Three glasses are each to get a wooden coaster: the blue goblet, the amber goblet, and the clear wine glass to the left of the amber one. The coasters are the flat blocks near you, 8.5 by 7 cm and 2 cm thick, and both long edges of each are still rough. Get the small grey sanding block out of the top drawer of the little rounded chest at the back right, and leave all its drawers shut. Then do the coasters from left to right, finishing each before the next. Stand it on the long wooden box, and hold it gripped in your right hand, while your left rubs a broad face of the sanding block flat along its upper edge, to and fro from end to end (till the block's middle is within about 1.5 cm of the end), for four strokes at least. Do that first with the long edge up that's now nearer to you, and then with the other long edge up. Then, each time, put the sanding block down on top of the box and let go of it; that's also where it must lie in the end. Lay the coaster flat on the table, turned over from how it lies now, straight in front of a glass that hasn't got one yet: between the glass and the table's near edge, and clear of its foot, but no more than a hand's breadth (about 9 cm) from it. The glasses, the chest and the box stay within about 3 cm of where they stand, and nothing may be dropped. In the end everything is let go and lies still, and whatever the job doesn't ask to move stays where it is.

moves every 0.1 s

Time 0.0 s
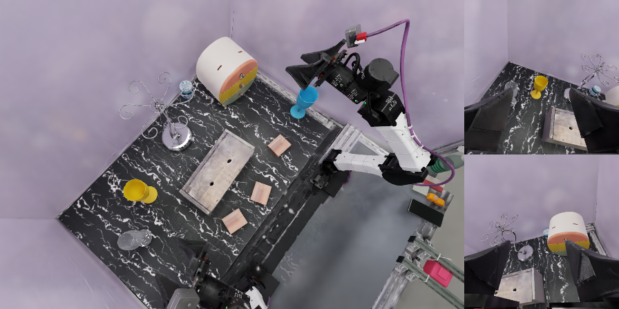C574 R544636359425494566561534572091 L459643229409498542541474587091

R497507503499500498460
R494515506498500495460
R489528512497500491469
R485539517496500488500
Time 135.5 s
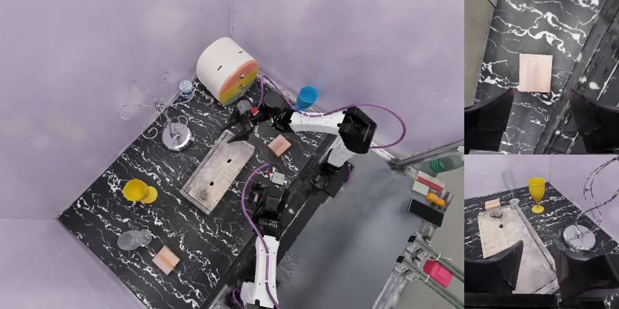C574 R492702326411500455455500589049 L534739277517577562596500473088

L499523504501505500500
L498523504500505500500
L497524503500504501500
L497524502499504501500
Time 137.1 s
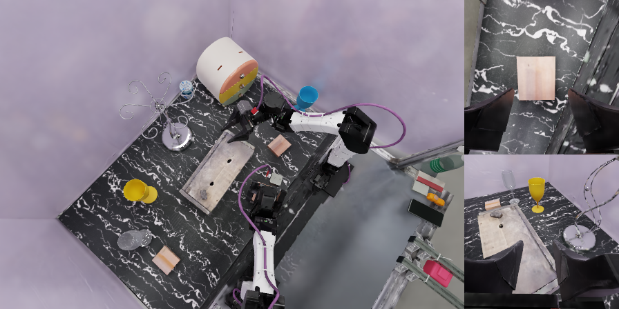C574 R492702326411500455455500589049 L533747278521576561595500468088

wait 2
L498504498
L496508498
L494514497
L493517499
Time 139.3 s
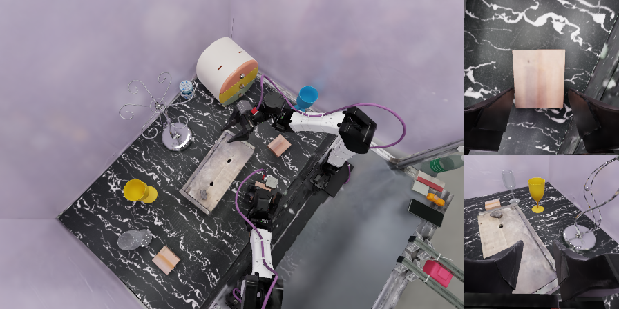C574 R492702326411500455455500589049 L531759277521576561595500468088

hold
hold
L499499500500501500460
L500499500500501500460
L500500500500501500460
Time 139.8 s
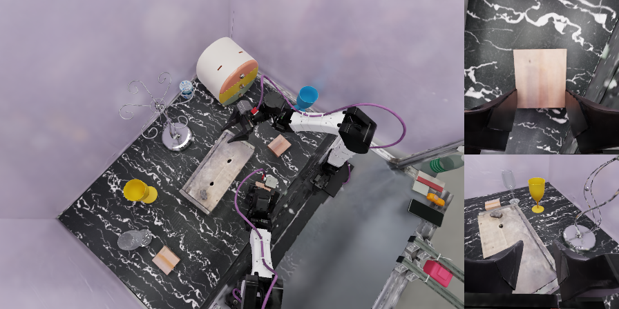C574 R492702326411500455455500589049 L531759277521576561595500468072

L501500499500501500460
L501500500500500500460
L501500500500500500460
L502493498
L504486497
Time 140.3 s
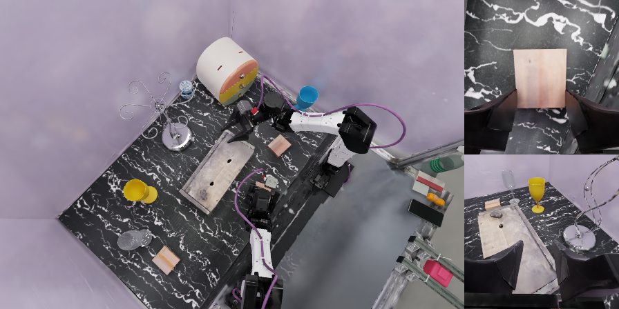C574 R492702326411500455455500589049 L531759277521576561595500467072

L505472493500501501490
L505457490
L505450491501501501490
R500500498501498500500 L501444491503503501490
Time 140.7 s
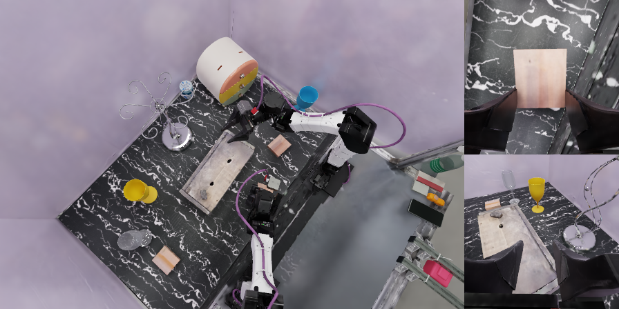C574 R492702326411500455455500589049 L532752275522577560594500466072

R501500496501497500500 L496448486502503502490
R501500494501496501500 L493451480500505503490
R501500494501496501500 L495461482500505503490
R502501490502493501500 L493460483500505503490
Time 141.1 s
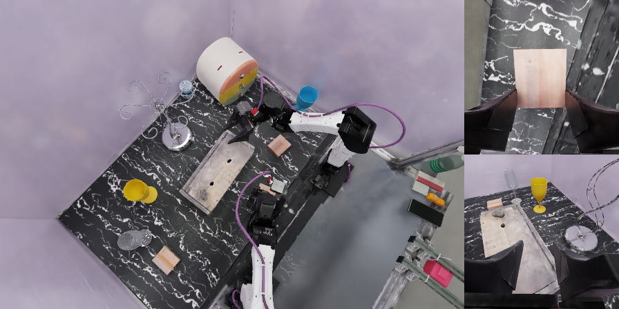C574 R492702325411500453453499589049 L531738271523575562593502462072

R503502486503490501500 L492459481500505503490
R504502482503488502500 L490453478500506503490
R503500484503489502500 L492457482501505502490
R504499482504487503500 L489456483502507502490
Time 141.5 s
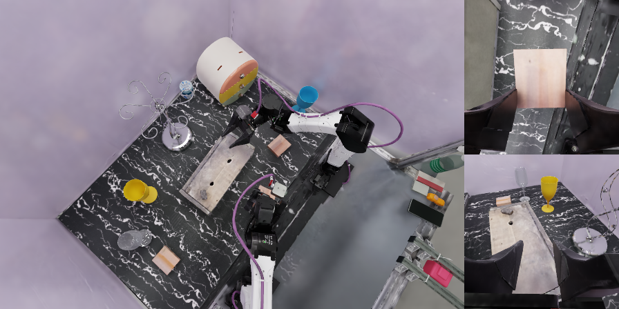C574 R493704321417501445445499583049 L529726267524575561590505458073

R505498480505486504500 L487459483500507503490
R505498478506485504500 L485459483500508503490
R504497477506484505500 L478462494502508503490
R504496478506484505500 L471469502502509503490
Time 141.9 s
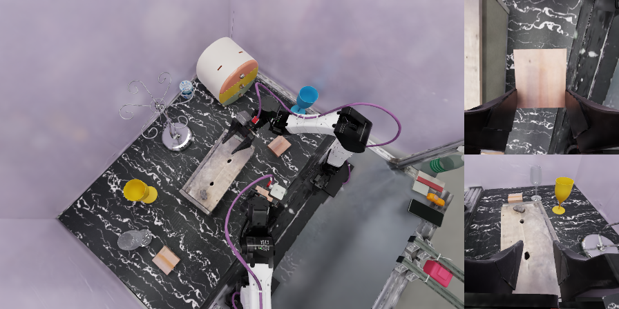C574 R494705314425501434434495575049 L523716266525575561588508454072

R504497479505484504500 L467477509501510503490
R504497484504487504500 L466483515500511503490
R503497488503490503500 L469488518500512502490
R503497491503493502500 L469488519501512502490
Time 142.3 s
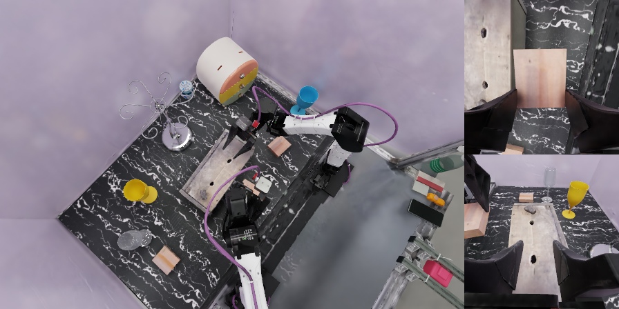C574 R496705309433501426426492567049 L510712272526576560585511449072

R501496494503495502500 L478488515502511501490
R500495496512496513500 L478487515502511501490
R500496498520497523500 L477486516502511501490
R500496499527498532500 L471485520502510502490
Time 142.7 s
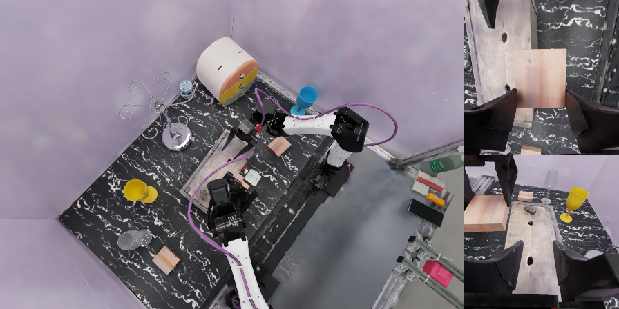C574 R495705308435502424425481564049 L502710277528576559582513444072

R502497499524499529500 L477488515502508501490
R504496499525499531500 L480489513501508501490
R504492499525499532500 L484489510501509500490
R503489499525499532500 L482487512501508500490
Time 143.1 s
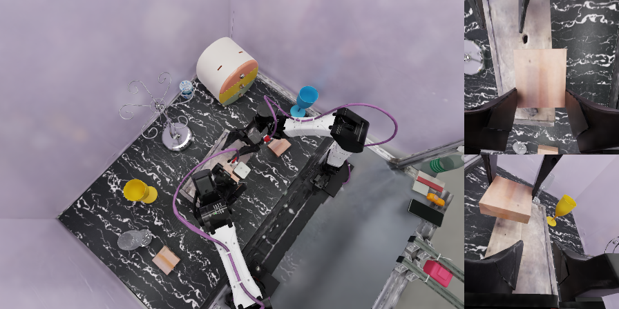C574 R495707308436502423435446553049 L491708285529576559577517439072

R503489498523500529500 L484490510501507499490
R503489499520500525500 L489493505500506499490
R504490499516500520500 L495493502500505498490
R504491499517500522500 L497492501500505498490
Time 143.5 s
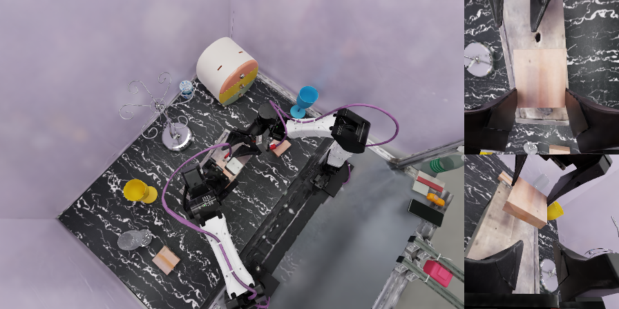C574 R495706308436501423447427542049 L486707288530576558575519436072

R504492499518500523500 L497492501500504498490
R504493499520500524500 L497492502500503498490
R503491499520500525500 L498494501499503498490
R503492499520500525500 L498493501499503498490
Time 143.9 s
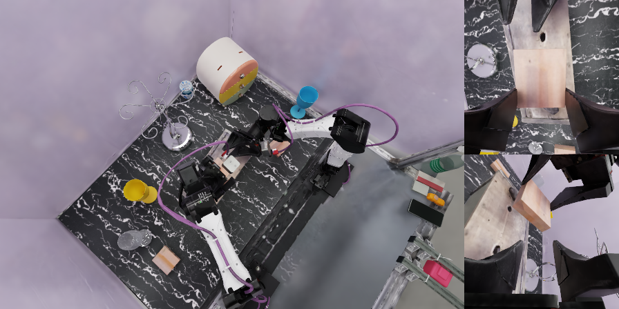C574 R495705308437501423463412529049 L483706290531576557573519435072

R504493499518500523500 L498493500499503498490
R504494499528500535500 L501494498500502497490
R503494499538500547500 L503495496500501497490
R503496499532500539500 L505495495499501497490
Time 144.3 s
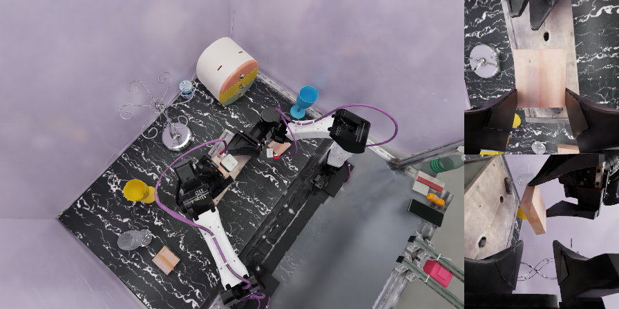C574 R496703308437500422496400503049 L481706291531576557572520434072

R502498499522501527500 L506495495499501497490
R501502499511501513500 L506495495499501497490
R501504500506501506500 L505495496500501497490
R500505500503501502500 L504495497
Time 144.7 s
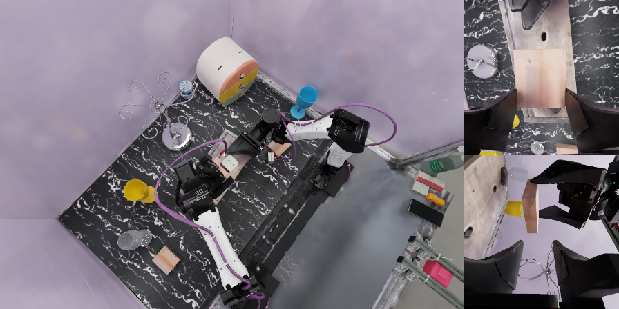C574 R496702307437500422515402488049 L482706290533576556572518433072

R500506501 L503496498
R500507501 L501496499
R500507501499501497500 L501497499
R499505501498501496500 L500498500
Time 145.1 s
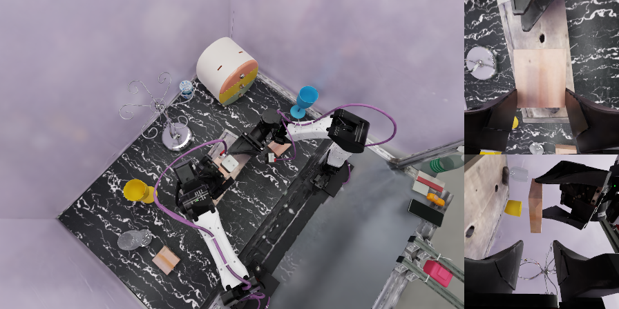C574 R497703307437500422516402487049 L483705290534575556572517433073

R499504501498501497500
R499502501
hold
hold
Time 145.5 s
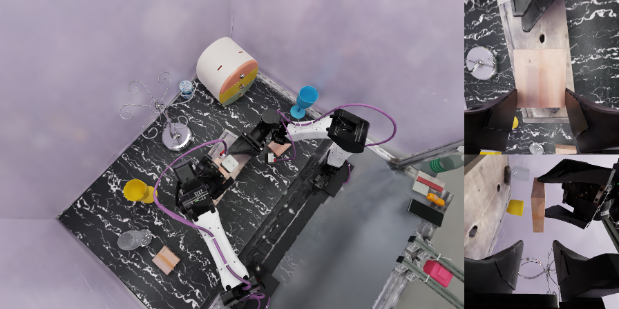C574 R496703307436501423514402487049 L483705290534575556572517433073

hold
hold
R497500497
R495499494
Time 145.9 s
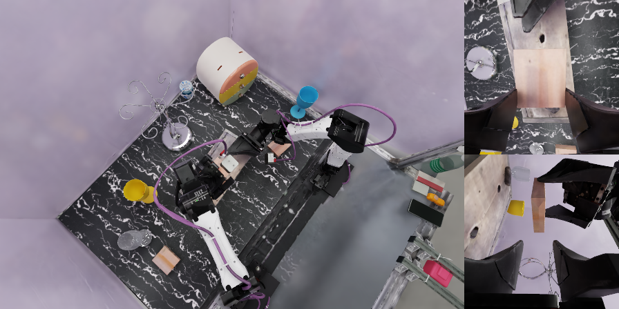C574 R496704307436501423513402488049 L483705290534575556572517433073

R488499485
R484497481
R484495484
R483491488
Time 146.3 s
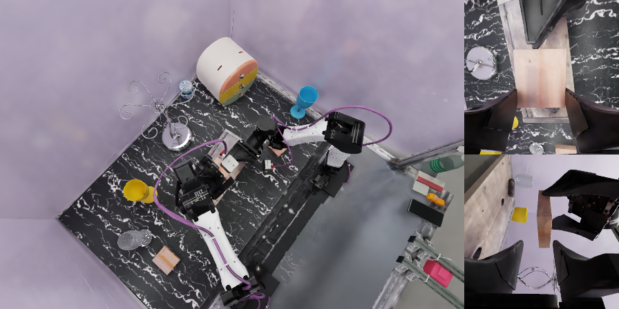C574 R493706300438502422510401490049 L483705290534575556572517433073

R484488493501502503500
R485488493501502503500
R487489493501501503500
R488489494501501503500
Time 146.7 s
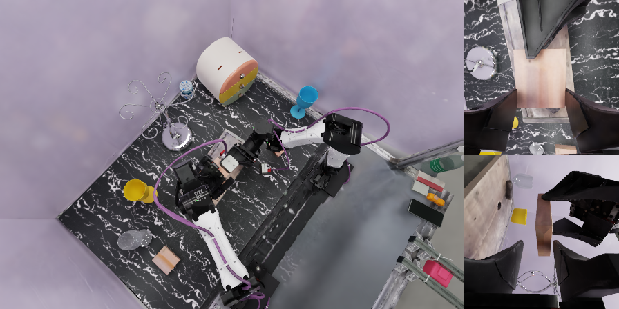C574 R490706297437502422510401489049 L483705290534575556572517433073

R490489497501501503500
R490488497501501504500
R490488496501500504500
R490488495501500504500
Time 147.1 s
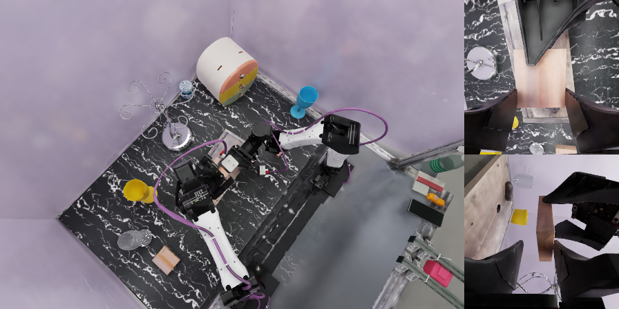C574 R489707296437502422509401489049 L483705290534575557572517433073

R491488497501500504500
R494487499501500504500
R495487501501500504500
R496487501501500504500
R496487501501500504500
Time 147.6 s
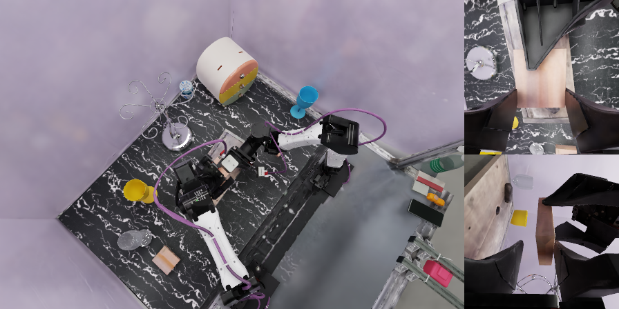C574 R488707295437502422510401489049 L483705290534575556572517433073

R496487501501500504500
R496489501501500504500
R498493501
R499497501
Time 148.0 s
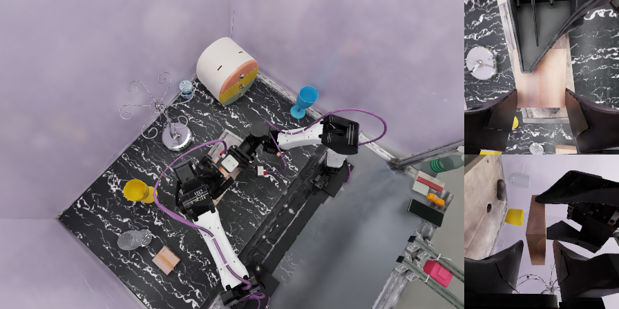C574 R487704295437501422512401489049 L483705290534575556572517433073

hold
hold
R500499500501500501460
R500499500501500500460
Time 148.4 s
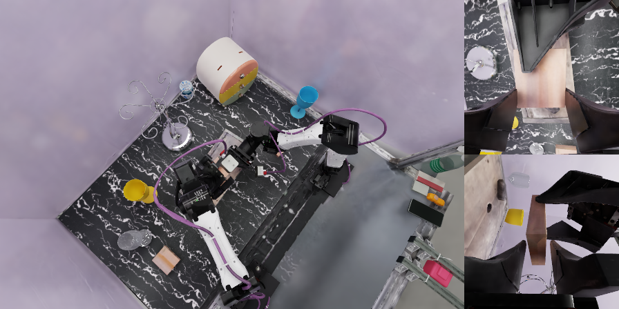C574 R487704295437501422512401489031 L483705290534575556572517433073

R500499500501500501460
R500499500501500501479
R500499500500500500479
R500499500500500500479
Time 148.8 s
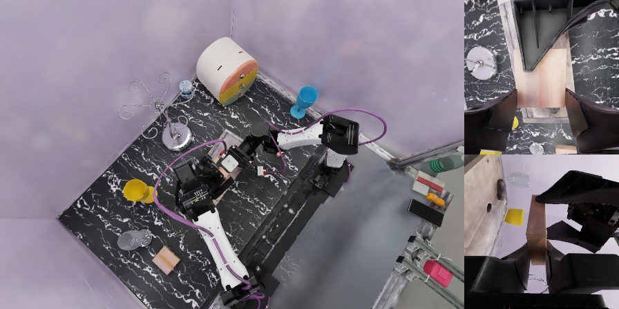C574 R487704295437501422512401489021 L483705290534575556572517433073

L500500500500500500519
L500500500500500500519
L500500500500500500518
hold
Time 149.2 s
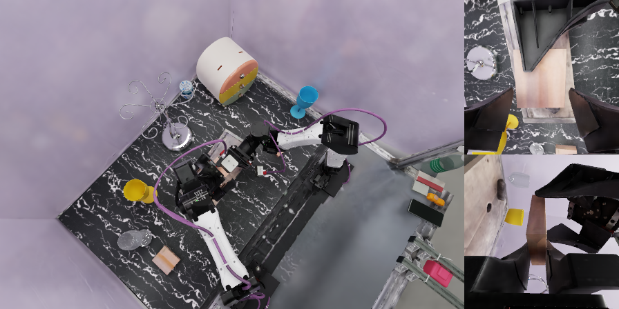C574 R486704295437501422512401489021 L483705290534575556572517433090

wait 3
L498494495
L495488491
L490478483501498500500
L487469476503497499500
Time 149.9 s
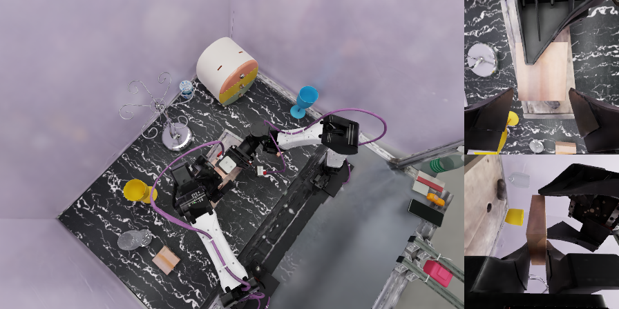C574 R486704295437501422512401489021 L480703288533575557573518434090

L489474478507493497500
L495483481511491494500
R501499500486500482490 L501495488515488492500
R501499500471500464490 L502502497518486490500
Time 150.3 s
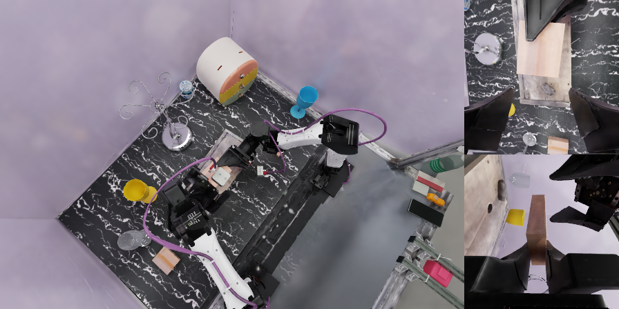C574 R486705295437502422506400493021 L477700279528570565580521443090

R501498500457501448490 L497504506521483490500
R502495500450501439490 L493501511523482490500
R504493499446501435490 L491498513524482491500
R504495500444501432490 L490495513525482491500
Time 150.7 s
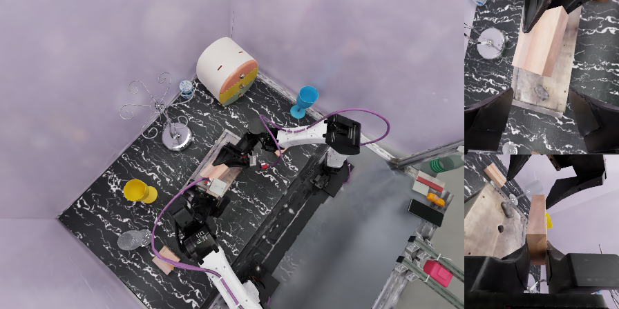C574 R485704295437501423458416533021 L477706277520557580590521462090

R506499499443500430490 L490494513525482492500
R507501499442500428490 L490494512525481492500
R508506501454501445490 L489493511525481492500
R508514501467503462490 L487492510525480492500
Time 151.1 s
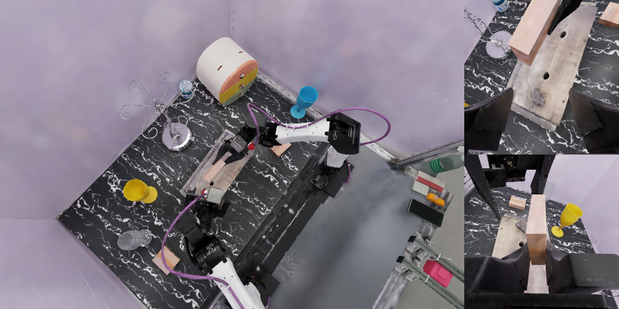C574 R485701295435500424427470562021 L477710276510540591597518482090

R509527504476508477490 L484492508524479493500
R508532507482513487490 L483491507523479494500
R506529509487513493490 L484487507519483496500
R502520511490514497490 L485485507518484496500
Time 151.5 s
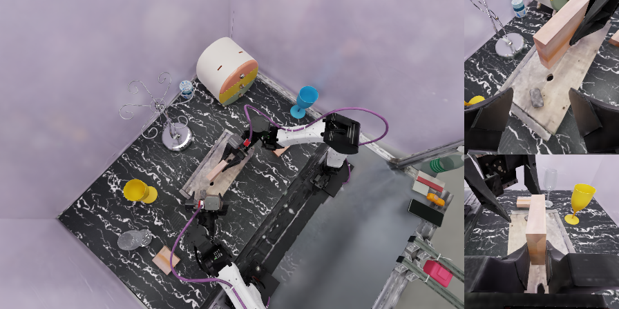C574 R488710296429499430430493571021 L475713276497525597599513500090

R500513512492513501490 L487485507517486497500
R501513511493513501490 L489489505515487497500
R502515511494512501490 L490491504513488497500
R501511509495510501490 L492489505511491498500
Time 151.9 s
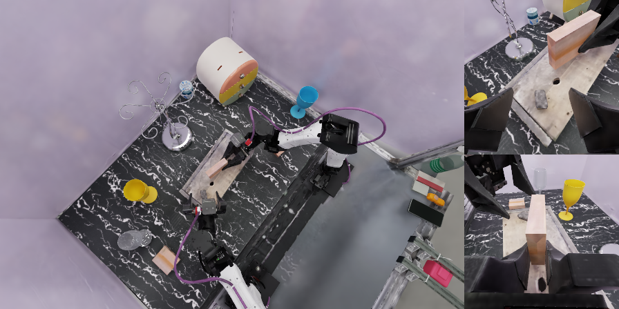C574 R488713299421496438438497579021 L473714276486516598599509512090

R501510508496508501490 L493490504512490497500
R502509506496507501490 L493494503513489496500
R503511505496507500490 L494498502514487495500
R503511504496505500490 L493496502513488496500
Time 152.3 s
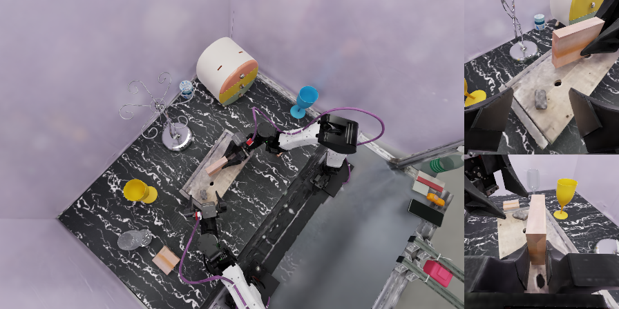C574 R488714301418494444444498583021 L473715275479508597598505520090

R503509502497503500490 L492494503513489497500
R502507500497502500490 L491492504510491498500
R503506500 L493494505507494498500
R503506500 L495495505505496498500
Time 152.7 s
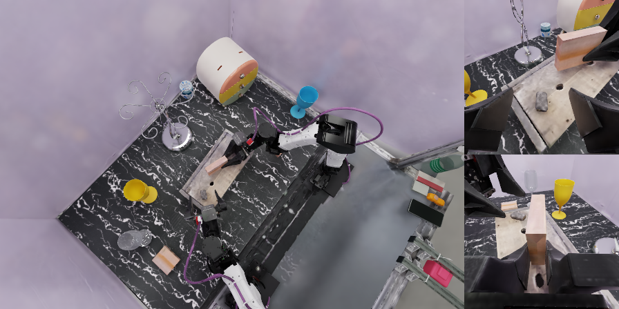C574 R488714301417493445445498583021 L472714275474502596596503526090

R504507499 L496497505504497498500
R503507499 L497499504502497498500
R502505499 L497501504502498498500
L498501503
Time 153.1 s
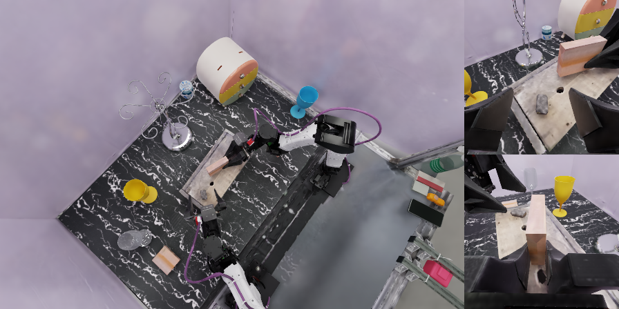C574 R488717301416493446446500584021 L471713276472500596596502528090

L498500502
hold
L500498501
hold
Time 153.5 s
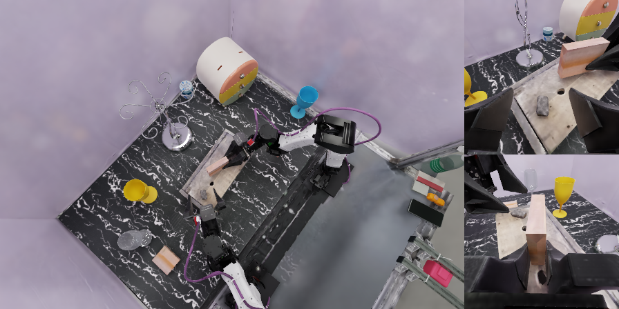C574 R488716301416492446446500584021 L471713276471499596596500529090

hold
hold
hold
R500502500 L500503500499501500460
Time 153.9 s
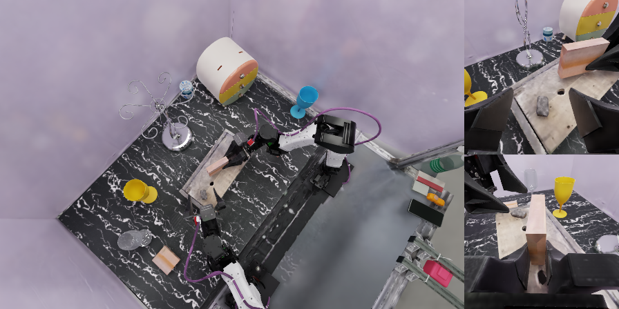C574 R488716301416492446446500584021 L470713276471499596596500529085

R500504500 L500506499499501500460
R500507500 L500511499499502500463
R500509500 L500514498499502500489
R500509500 L501514498500502500493
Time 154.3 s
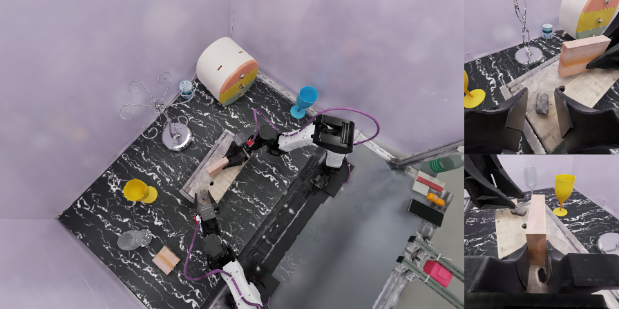C574 R489718301416493446446501584021 L471716276471500596596500529043

R500506499 L501509498
R499502500 L500504498
R499502500 L500503498501502501500
R499503500 L500506498
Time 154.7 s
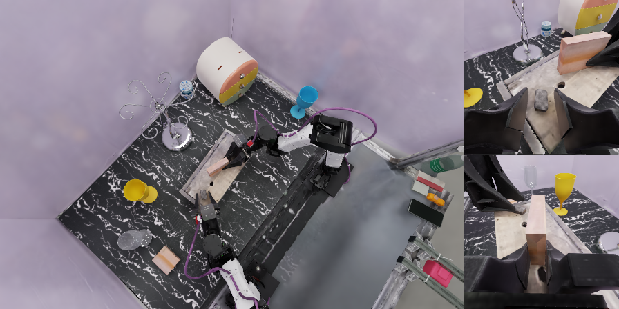C574 R489719301416492446446500584021 L471719276472500596596500528042

R499503500 L499506498
R500503500 L499506498
R500503500 L499504497
R500503500 L499502497
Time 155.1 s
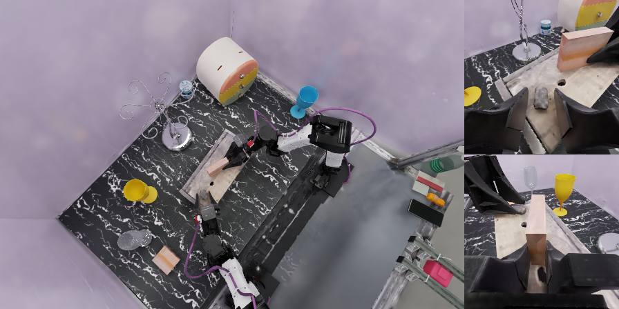C574 R489719301416492446446500584021 L471721276473500596596499527042

R500503500 L499501497
R500503500 L499501498
R500503500 L499501498
R500503500 L499501498
